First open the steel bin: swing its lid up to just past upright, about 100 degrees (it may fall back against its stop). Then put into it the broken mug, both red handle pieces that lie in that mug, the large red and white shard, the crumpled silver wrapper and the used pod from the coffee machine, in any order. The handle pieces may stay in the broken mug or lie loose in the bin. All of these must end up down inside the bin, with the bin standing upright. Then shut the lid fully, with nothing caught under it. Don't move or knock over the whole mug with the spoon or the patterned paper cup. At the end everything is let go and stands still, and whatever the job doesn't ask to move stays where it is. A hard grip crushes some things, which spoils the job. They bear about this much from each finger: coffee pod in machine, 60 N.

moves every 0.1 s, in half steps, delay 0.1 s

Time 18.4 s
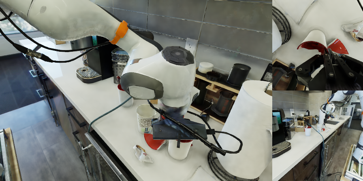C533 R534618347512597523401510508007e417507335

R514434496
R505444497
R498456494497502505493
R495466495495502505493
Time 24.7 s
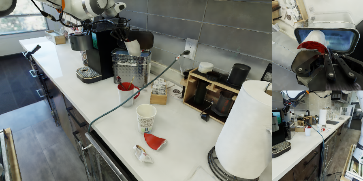C533 R486575487540589524412530536007e396510370

R533596516489502513493
R531596517491502515493
R527596518492500517493
R527598518493498519493
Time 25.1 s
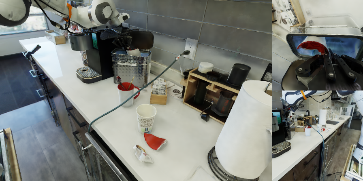C533 R488589488537591519411528536007e399516375

R527598518493498520493
R527598518495498520493
R527600518495498522493
R527596516497498521493
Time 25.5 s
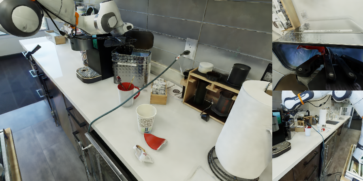C533 R490602488530594516409523535007e404525379

R527592516497496521493
R524576514499498519493
R522560511500498516493
R517538510501498512493
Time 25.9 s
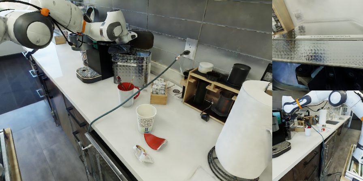C533 R492614489524596514408518534007e408534382

R512522507501498510493
R508512506501498510516
R505508505501498510516
R507510502502500508515
